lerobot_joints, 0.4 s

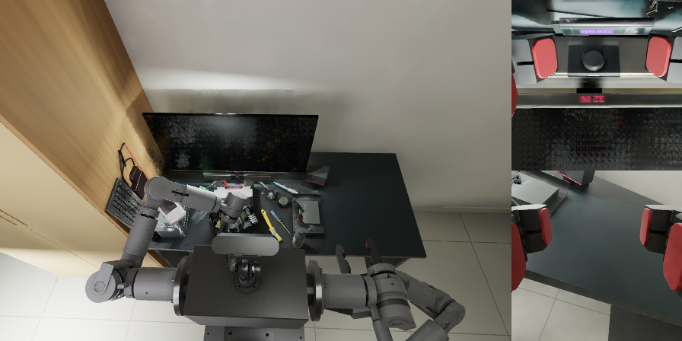R joints -105 37 -37 -116 77 -119 -86, 243 -432 118, 94 2 -33, 13 -94 31, 106. L joints -20 104 31 -88 117 -71 -116, 589 116 55, 74 6 -67, -4 100 5, 72. Camera -176 -44 1320, 56 4 -83, 4 -100 -2
{"right_j1.pos": -104.5, "right_j2.pos": 37.0, "right_j3.pos": -36.6, "right_j4.pos": -115.9, "right_j5.pos": 76.6, "right_j6.pos": -119.2, "right_j7.pos": -86.0, "right_grip.pos": 100, "left_j1.pos": -19.9, "left_j2.pos": 103.8, "left_j3.pos": 31.2, "left_j4.pos": -87.6, "left_j5.pos": 116.9, "left_j6.pos": -70.6, "left_j7.pos": -116.3, "left_grip.pos": 68}

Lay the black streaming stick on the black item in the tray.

{"right_j1.pos": -104.5, "right_j2.pos": 37.0, "right_j3.pos": -36.6, "right_j4.pos": -115.9, "right_j5.pos": 76.6, "right_j6.pos": -119.2, "right_j7.pos": -86.0, "right_grip.pos": 100, "left_j1.pos": -23.1, "left_j2.pos": 97.4, "left_j3.pos": 23.9, "left_j4.pos": -91.6, "left_j5.pos": 114.0, "left_j6.pos": -64.1, "left_j7.pos": -97.8, "left_grip.pos": 57}
